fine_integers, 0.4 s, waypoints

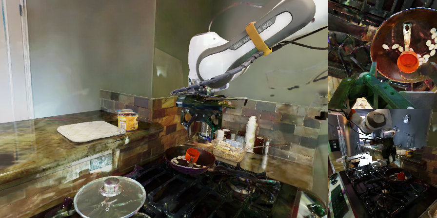R 529 -126 194, 4 -22 -97, 95 32 -3, 78. Camera 211 488 413, 62 -77 -18, -77 -63 6
52914,-12583,19432,17214,24145,-2332,7786

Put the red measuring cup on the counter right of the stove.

57922,-15863,19051,18945,21877,-3071,7790
